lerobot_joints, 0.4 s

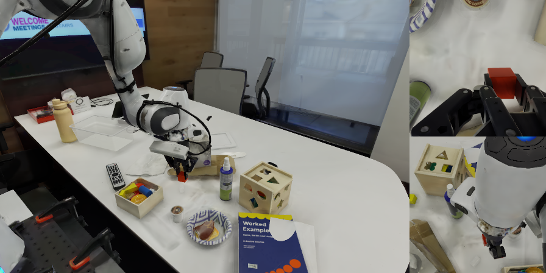R joints -3 42 1 -119 -2 162 -17, 575 -21 123, 2 0 -100, -26 97 -1, 30. Camera 39 -579 669, 69 57 -44, 63 -77 -1
{"j1.pos": -3.4, "j2.pos": 41.7, "j3.pos": 0.8, "j4.pos": -118.7, "j5.pos": -2.3, "j6.pos": 161.6, "j7.pos": -16.9, "grip.pos": 34}

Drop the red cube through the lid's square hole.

{"j1.pos": -9.4, "j2.pos": 38.6, "j3.pos": 1.0, "j4.pos": -117.5, "j5.pos": -1.6, "j6.pos": 156.3, "j7.pos": -19.4, "grip.pos": 0}
